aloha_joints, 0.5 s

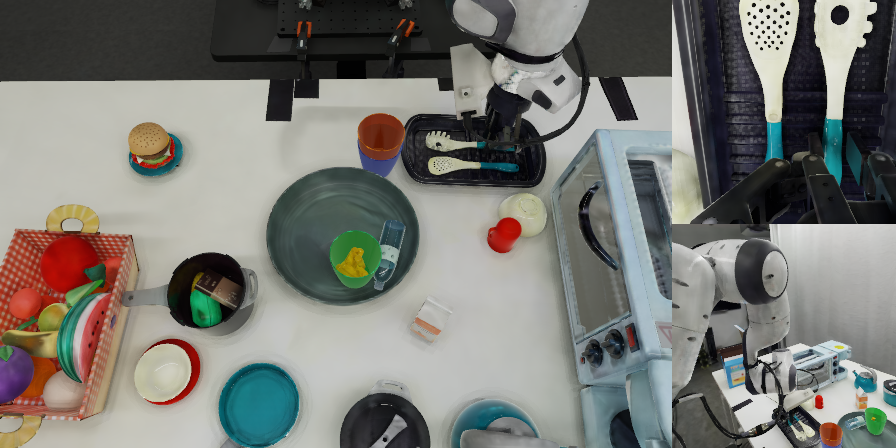R joints 9 29 16 -136 -29 163 -36, 425 241 23, 0 0 -100, -100 5 0, 24. Camera 964 -36 756, -45 -1 -89, 0 100 -1
[0.150, 0.511, 0.284, -2.368, -0.509, 2.842, -0.633, 0.27]

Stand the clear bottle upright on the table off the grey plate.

[0.104, 0.448, 0.332, -2.398, -0.465, 2.814, -0.660, 0.32]
